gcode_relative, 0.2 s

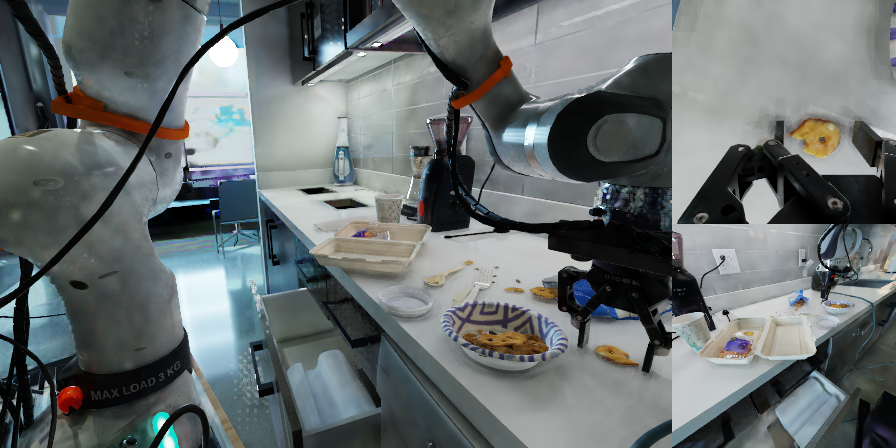R 500 -324 10, -1 0 -100, -7 100 0, 60. Camera -13 -449 290, 55 80 -24, 82 -58 -4

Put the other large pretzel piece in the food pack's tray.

G91 G1 X-0.2 Y-0.8 Z-2.5 A0.0 B0.0 C0.0 S60.0
